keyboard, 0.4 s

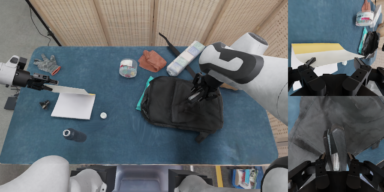R 249 687 280, -29 94 -18, 51 0 -86, 43. L -454 697 329, 71 70 3, 70 -71 2, 85. Camera 841, -1 93 37, 100 1 0

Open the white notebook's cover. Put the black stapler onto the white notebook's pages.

R> x40 L> d3 r3 w27
